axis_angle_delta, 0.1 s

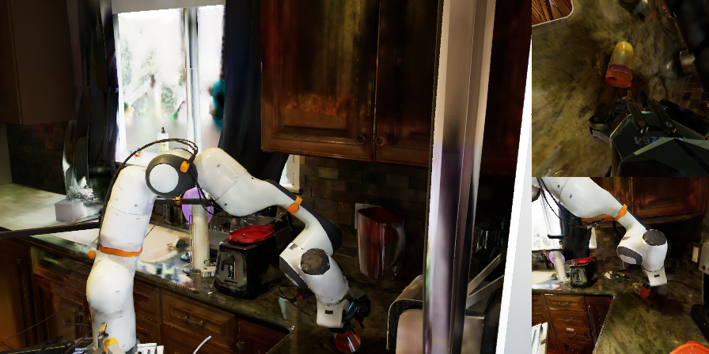R 652 -47 104, 46 43 -78, 84 9 54, 24. Camera 224 -1252 810, 14 97 -22, 99 -14 0

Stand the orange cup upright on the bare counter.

position: 0.7 0.7 -1.5; rotation: -0.01 -0.13 -0.99 0.4; gripper: 2.4
